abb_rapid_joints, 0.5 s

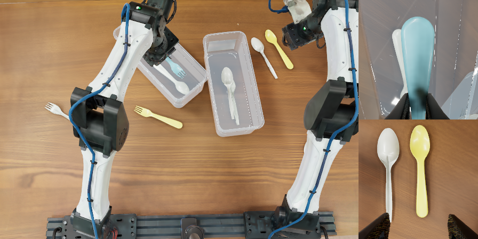R joints -8 136 131 -70 -6 -32, 519 -318 118, 27 6 -96, 39 -92 5, 50. L joints -21 133 128 -70 3 -59, 476 67 114, 19 -13 -97, 62 -76 22, 14. Camera 21 29 903, 31 0 -95, -2 -100 0
T_ROB_R: MoveAbsJ [-8.4,136.0,131.2,-69.6,-5.6,-31.6], vmax, fine, tool0;
T_ROB_R: g_MoveTo 50.0;
T_ROB_L: MoveAbsJ [-21.4,133.4,127.7,-70.4,3.4,-59.4], vmax, fine, tool0;
T_ROB_L: g_MoveTo 13.6;

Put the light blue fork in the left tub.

T_ROB_R: MoveAbsJ [-9.8,143.3,128.7,-61.6,-7.4,-34.0], vmax, fine, tool0;
T_ROB_R: g_MoveTo 50.6;
T_ROB_L: MoveAbsJ [-21.8,140.7,131.0,-70.7,4.6,-60.9], vmax, fine, tool0;
T_ROB_L: g_MoveTo 0.0;
